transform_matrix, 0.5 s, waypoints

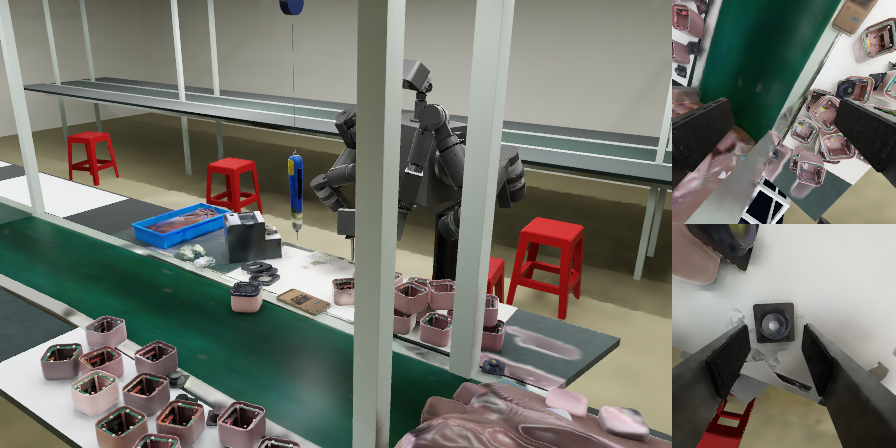R 252 16 68, 13 14 -98, 72 -69 0, 43. L 418 396 316, 29 -1 -96, -66 -72 -19, 86. Camera 1340 1479 853, -53 -78 -34, -83 56 0
right matrix: 0.679 0.721 0.133 0.252 0.708 -0.692 0.140 0.016 0.193 -0.001 -0.981 0.068; gripper: 0.043
left matrix: 0.687 -0.665 0.293 0.418 -0.692 -0.721 -0.013 0.396 0.220 -0.194 -0.956 0.316; gripper: 0.086

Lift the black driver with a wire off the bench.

right matrix: 0.691 0.711 0.127 0.251 0.699 -0.703 0.133 0.018 0.184 -0.003 -0.983 0.035
left matrix: 0.686 -0.666 0.293 0.418 -0.693 -0.721 -0.013 0.396 0.220 -0.194 -0.956 0.316
